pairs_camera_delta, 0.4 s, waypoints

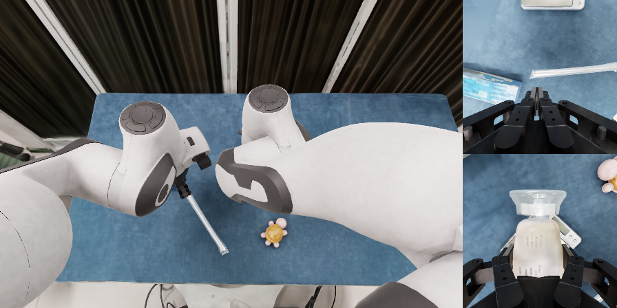R 69 34 817, 2 40 91, -34 86 -37, 55. L -129 75 754, 2 40 91, 48 80 -36, 1. Camera 851, -2 -40 -92

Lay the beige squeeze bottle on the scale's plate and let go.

R: position x=-13 y=+4 z=+34 rotation rx=+0.0 ry=+0.1 rz=+0.3 grip=-40 | L: position x=+0 y=+0 z=+0 grip=-1
